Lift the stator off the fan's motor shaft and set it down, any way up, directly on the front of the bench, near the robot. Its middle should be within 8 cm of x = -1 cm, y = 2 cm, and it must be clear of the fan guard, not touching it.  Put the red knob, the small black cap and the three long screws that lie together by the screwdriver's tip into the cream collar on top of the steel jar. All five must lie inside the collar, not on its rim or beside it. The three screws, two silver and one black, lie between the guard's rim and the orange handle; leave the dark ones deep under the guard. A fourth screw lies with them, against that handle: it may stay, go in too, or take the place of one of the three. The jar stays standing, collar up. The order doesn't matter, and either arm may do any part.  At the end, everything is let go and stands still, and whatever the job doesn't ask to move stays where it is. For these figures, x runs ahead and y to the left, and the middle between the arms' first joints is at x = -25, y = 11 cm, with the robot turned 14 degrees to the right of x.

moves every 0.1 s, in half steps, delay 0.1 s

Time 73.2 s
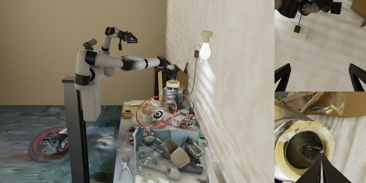C520 R573662747530582549582452531002e484611671 L503589749593536488500531595089e431639801

R506522503
R503516508
R503512510
R503510508
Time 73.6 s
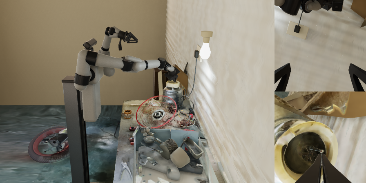C520 R573666748529582548582452531002e484612673 L503589749593536488500531595089e431639801

R502512504
R502512502
R502510502
R502506502
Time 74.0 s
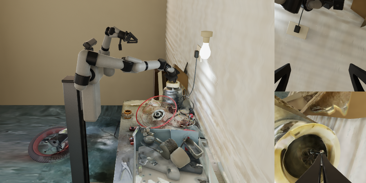C520 R573667748529582549582452531002e484613674 L503589749593536488500531595089e431639801

R502504502
R502502502
hold
hold
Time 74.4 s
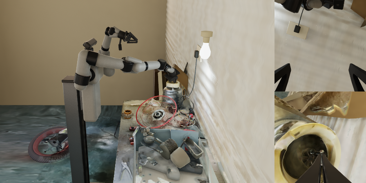C520 R573668748530582549582452531002e484614674 L503589749593536488500531595089e431639801

hold
hold
hold
R502500500502500500514
R502500500502500500514
